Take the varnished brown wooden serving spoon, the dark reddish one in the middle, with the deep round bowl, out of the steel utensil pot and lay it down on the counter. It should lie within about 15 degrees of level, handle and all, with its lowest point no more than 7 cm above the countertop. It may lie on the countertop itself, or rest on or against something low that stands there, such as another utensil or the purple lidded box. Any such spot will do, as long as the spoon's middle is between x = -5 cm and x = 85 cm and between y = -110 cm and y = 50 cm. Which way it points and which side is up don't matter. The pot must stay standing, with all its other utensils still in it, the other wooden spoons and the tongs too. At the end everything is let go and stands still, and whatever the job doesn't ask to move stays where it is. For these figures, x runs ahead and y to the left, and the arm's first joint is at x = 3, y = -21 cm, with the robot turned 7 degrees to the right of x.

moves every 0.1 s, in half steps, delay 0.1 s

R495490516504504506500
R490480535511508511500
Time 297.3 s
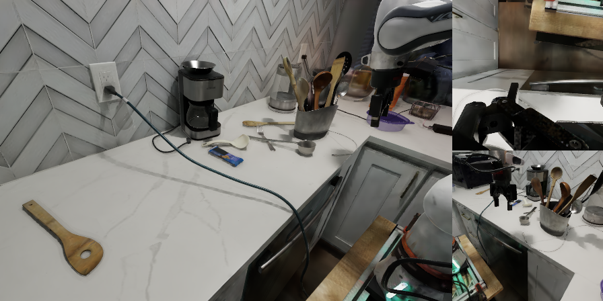C532 R628570413523597492431511429083e645492303

R482466559517514519500
R477456578522520525500
R481460570518518523500
R481460573520518523500
R478460582522520525500
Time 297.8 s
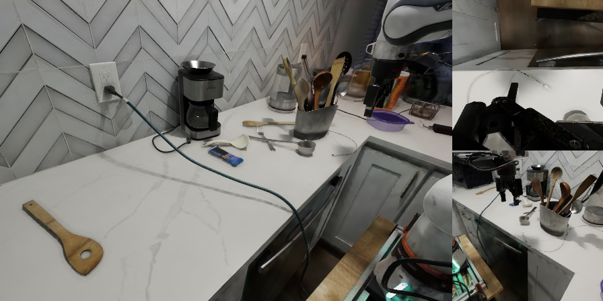C532 R625565422513599501425510435083e645491304

R481466570517518521500
R481464575518518523500
R478460582520520525500
R481466571517518521500
R479466576520518523500
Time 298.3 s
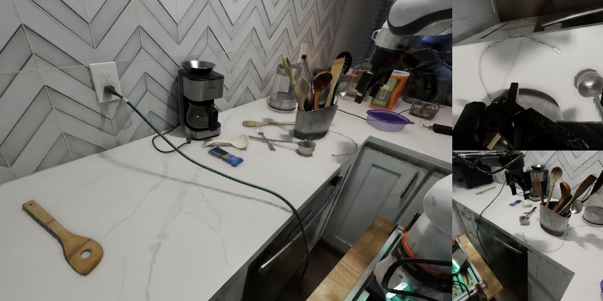C532 R621559435499599513417507445083e645490307

R478464584522520525500
R481470570517516521500
R479470574518518523500
R476468582520520525500
R479474570517516521500
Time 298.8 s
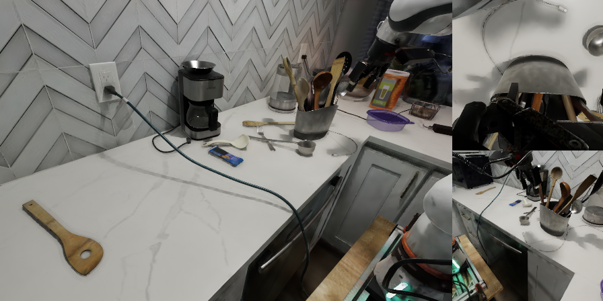C532 R618554447488596526411502454083e645489310

R479472576518516523500
R477472578520518523500
R481474570517516521500
R482478565515514519500
R482480559513512517500
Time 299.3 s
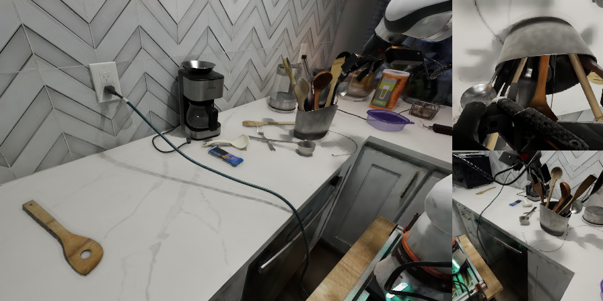C532 R615550459479590539407495463083e644488314

R484482553513512515500
R487484547511510513500
R489486541509510511500
R492488531507506510500
R492490529505506508500
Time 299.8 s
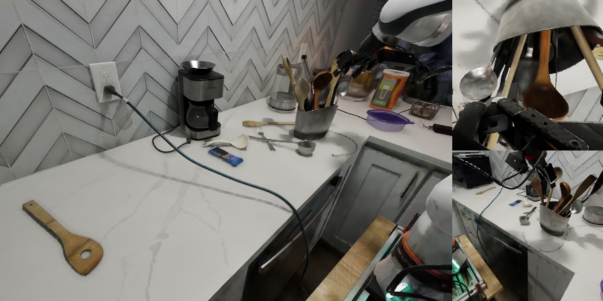C532 R613548466475585547406490468083e643488317

R492488527505506508500
R492488529507506508500
R492488531507506508500
R492490529507504508500
R494492523504504506500
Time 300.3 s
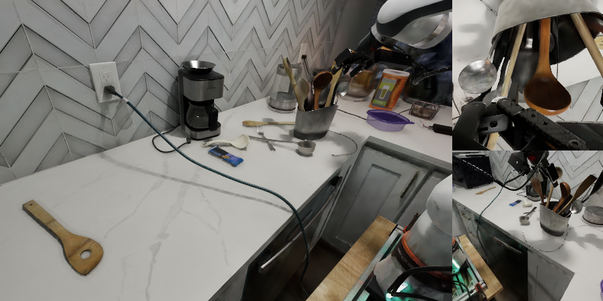C532 R612547469474582550405488471083e643487318

R495492518
R497494514
R497492512
R497492512
R497492512
R499494510
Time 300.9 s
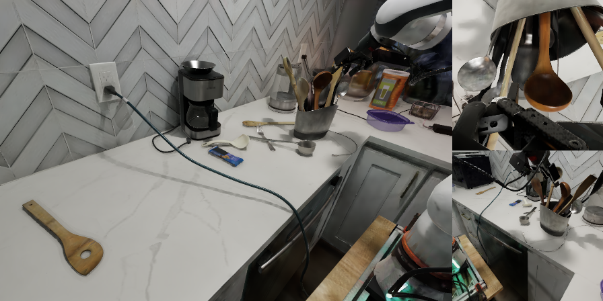C532 R611546471473581552405487471083e643487319

R499498508
R500500504
R500500502
hold
hold
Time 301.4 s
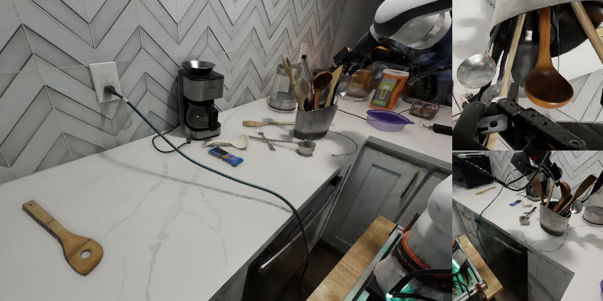C532 R611546472473581552405486472083e643487320

hold
R495524508500500500460
R491546517500502500460
R486574527500502500460
R482592531500504498465
R487574521500502498475
